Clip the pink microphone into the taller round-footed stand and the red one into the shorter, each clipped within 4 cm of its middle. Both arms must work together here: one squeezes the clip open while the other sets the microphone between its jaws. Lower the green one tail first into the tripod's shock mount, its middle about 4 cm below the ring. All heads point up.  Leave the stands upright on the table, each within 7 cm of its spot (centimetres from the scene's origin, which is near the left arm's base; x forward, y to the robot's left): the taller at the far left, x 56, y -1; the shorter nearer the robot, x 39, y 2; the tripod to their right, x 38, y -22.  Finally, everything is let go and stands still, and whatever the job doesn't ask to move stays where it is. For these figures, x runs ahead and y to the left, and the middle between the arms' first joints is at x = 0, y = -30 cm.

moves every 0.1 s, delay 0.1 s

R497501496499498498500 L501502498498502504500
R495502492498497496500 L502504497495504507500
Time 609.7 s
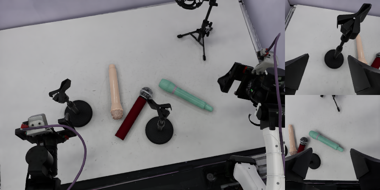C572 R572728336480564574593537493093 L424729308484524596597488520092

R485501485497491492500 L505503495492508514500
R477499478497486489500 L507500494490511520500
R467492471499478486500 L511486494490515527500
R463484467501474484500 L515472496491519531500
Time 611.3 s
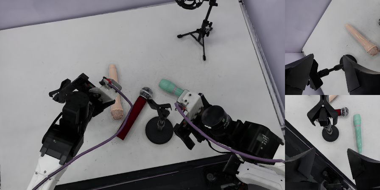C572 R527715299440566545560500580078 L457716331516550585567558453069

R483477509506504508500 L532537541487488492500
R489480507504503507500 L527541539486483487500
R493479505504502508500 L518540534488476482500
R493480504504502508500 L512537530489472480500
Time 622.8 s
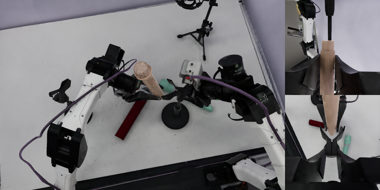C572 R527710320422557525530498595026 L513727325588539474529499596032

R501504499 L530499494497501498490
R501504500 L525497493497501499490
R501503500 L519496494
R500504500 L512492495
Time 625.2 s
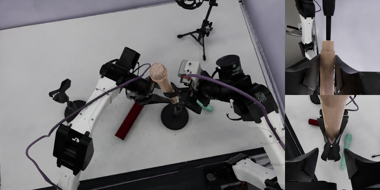C572 R527711320423559526531500595063 L523727322587538470532502595032

R500502500
R500502500
R501502500
R501502500
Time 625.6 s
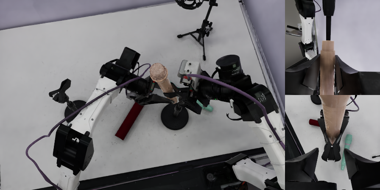C572 R527711320423559525531500595063 L523727322587538470532502595032

R501502500
R501502500
R500502500
R500502500 L499499500501500499540
R500502500 L499499500500500499540
R501502500 L499499500500500499540
L499502501501499501513
R501502498 L499504500501499502509
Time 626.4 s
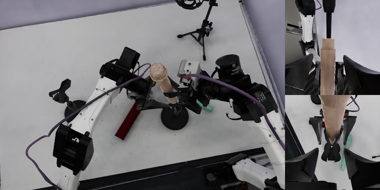C572 R527711320423559525531500595063 L524726322588536469532501595072

R501502497499499499500 L498505499500500502506
R507502492498498499500 L493506498499500503500
R513502489498497499500 L488508498498501503500
R522500484498496499500 L478508500498501504500
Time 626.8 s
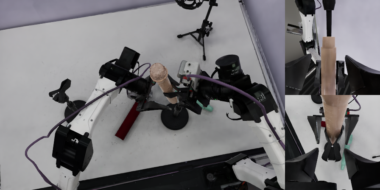C572 R527711320423560524530500596063 L523725321588536469533500594080

R530496481499496500500 L469506504498501504500
R535492479500497500500 L460512512502500508500
R536489478 L456522517504499512500
R528490482501498501500 L461545512510500522476
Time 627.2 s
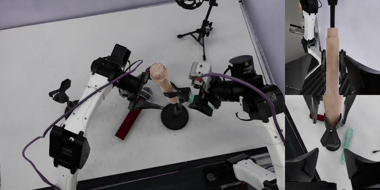C572 R536711318424560523530501595063 L515722323588538471532497595080

R521493486500499501500 L467561505516500531476
R511497489 L476561495523502535482
R505497492499500501500 L479555488527503535500
R501498493 L485539487534504532500
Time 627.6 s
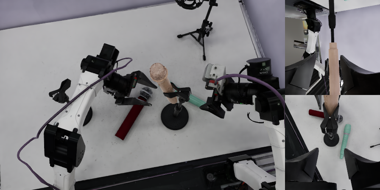C572 R543709317424560525531500595063 L505734324578559478532493594056

R500498494 L490531487537506531500
R500498494 L493532491538506530500
R500498494 L493536495537505529500
R500498494 L494540500537504529500
